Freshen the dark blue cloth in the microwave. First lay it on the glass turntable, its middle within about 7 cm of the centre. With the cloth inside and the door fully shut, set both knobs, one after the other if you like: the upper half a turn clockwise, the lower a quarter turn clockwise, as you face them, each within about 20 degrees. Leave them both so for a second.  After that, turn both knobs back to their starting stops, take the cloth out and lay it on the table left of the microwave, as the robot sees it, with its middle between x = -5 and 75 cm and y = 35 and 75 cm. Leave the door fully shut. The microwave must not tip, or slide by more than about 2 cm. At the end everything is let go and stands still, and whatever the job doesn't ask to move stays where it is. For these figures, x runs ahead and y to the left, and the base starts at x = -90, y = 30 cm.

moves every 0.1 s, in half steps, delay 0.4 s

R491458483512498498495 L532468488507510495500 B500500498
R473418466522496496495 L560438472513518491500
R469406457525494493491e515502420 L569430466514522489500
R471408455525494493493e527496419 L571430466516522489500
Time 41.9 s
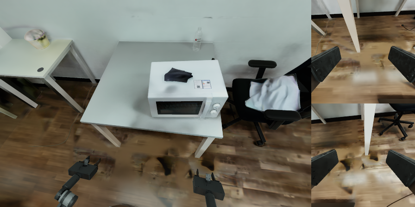C556 R558761283513570570597505477086e541716161 L361768308514567573598501481086e333718186 E500528

R473410454523494494491 L571428468516522489500
R471408457524496495493 L569428468516522489500
R471406457526496495491e508488433 L569430468516522489500
R469406457525494493493e514484434 L569430466514522489500
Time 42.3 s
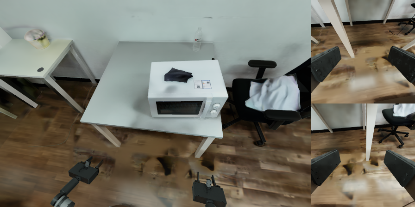C556 R554744276514558580598505480077e541716149 L374755304528558577595496468086e330718181 E500528

R471406457525494491491 L571428468514522489500
R474406458526496495493 L574422463521528494500e356430619
R474406458524496495491 L576420463523528493500e407436610
R471406457523496493492e491456434 L571424468521524494500
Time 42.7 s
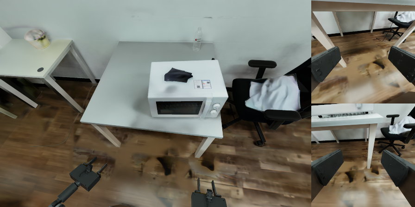C556 R549723267513541590599504484066e542715134 L390739297545545577588491453086e323716180 E500528

R471404457525496493491e494428426 L572424472519522492500
R471402457525494491493 L572420470516522489500e552490455
R483444475513496495500 L570420470518522488500e545502471
R497486493 L570422470513520485500
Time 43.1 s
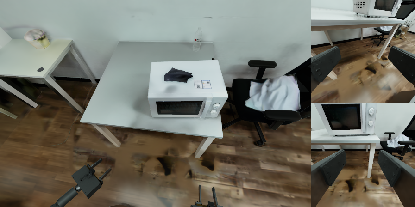C556 R544702259511522597599502488055e540710121 L405723290562531572578491438086e301705198 E500528

L570424472516522489500
L572424472518522488500
L572424470518520488500
L570424470516520489500
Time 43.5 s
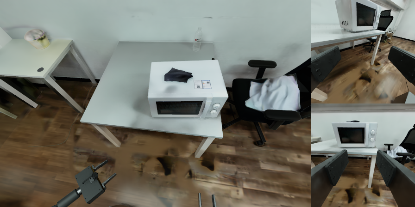C556 R539687252509508599600500491048e536699110 L421707283575517564565493425086e307703196 E500528

L540456484511512494500
L510488498
hold
L498500502
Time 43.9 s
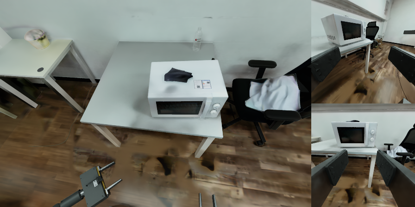C556 R540687252509509599600500491048e536699110 L435693277584505553554497416086e311704203 E500528

hold
B505500500
B510500500
B515500500
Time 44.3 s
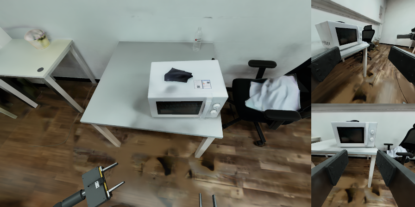C556 R540687252509509599600500491048e536699110 L440687274588499548548500412086e314704207 E500528

B518500500
B519499501
B519499501
B519499501
B520499501
B520499501
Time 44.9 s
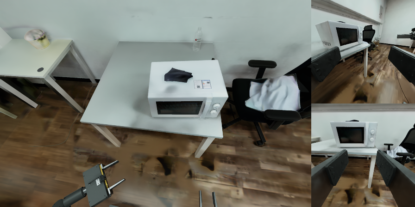C556 R540687255509509599600500491048e537699113 L441687277588499548548500412086e314704210 E500528

B520499501
B520499501
B519499501
B519499500
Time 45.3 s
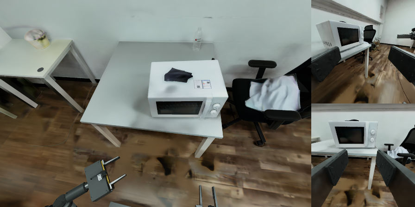C556 R541687260509509599600500491048e538699118 L441687282587499549549500413086e315704214 E500528

B519498500
B519498501
B519498501
B520498501
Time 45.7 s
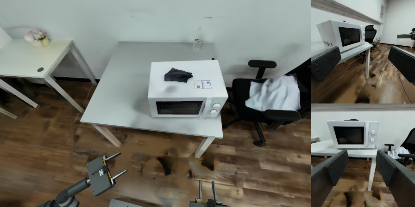C556 R542687265509509599600500491048e539699123 L442687287587499549549500413086e316704219 E500528

B520499501
B520499501
B520499501
B519498501
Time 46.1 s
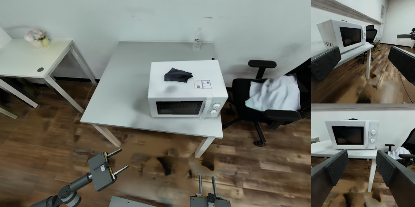C556 R543687270509509599600500491048e540699128 L443687292587499549549500413086e317704224 E500528

B519498501
B519498501
B519498501
B520499501
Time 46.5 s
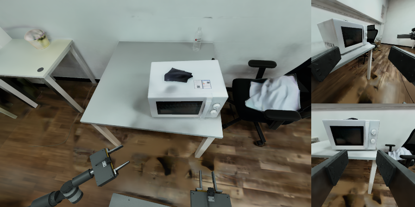C556 R544687275508509599600500492048e541699133 L444687297587499549549500413086e318704229 E500528

B520499501
B520499500
B520499500
B519498501
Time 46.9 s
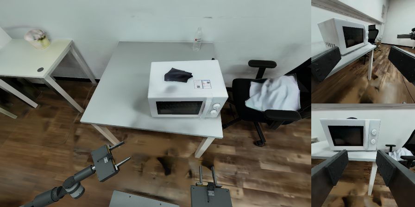C556 R545687280508509599600500492048e542699138 L445687302587499549549500413086e319704234 E500528

B519498501
B519498501
B519499501
B519499501
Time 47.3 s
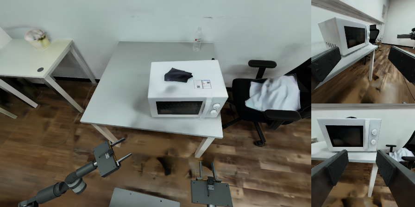C556 R546687285508509599600500492048e543699143 L446687307587499549549500413086e320704238 E500528

B520499501
B520499501
B520498501
B520498501
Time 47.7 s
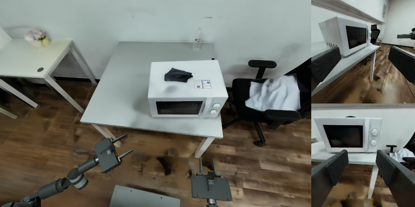C556 R547687290508509599600500492048e544699148 L447687312587499549549500413086e321704243 E500528

B519498501
B519498500
B519499501
B519499501
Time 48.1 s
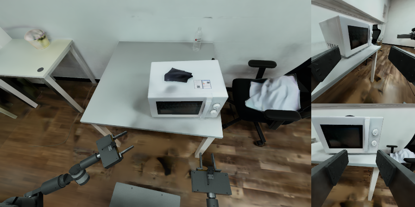C556 R547687296508509599600500492048e545699154 L448687317587499549549500413086e322704248 E500528

B520499501
B520499501
B520499501
B519498501
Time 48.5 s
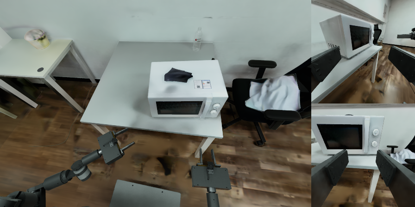C556 R548687300508509599600500492048e546699158 L448687321587499549549500413086e323704252 E500528

B519498500
B519498500
B519499501
B520499501
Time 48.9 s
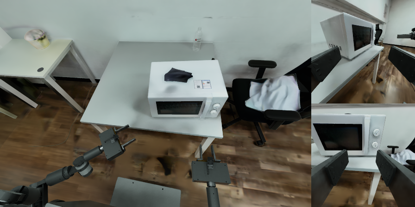C556 R549687306508509599600500492048e548699164 L449687327587499550550500413086e324704258 E500528

B520499501
B520499501
B520499501
B519498501
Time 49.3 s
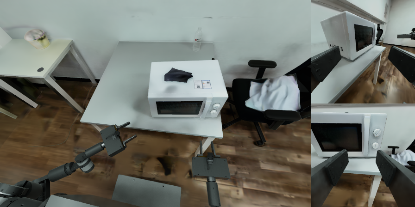C556 R550687311508509599600500492048e549699169 L450687332587499550550500413086e325704262 E500528

B519498500
B519498501
B519499501
B520499501
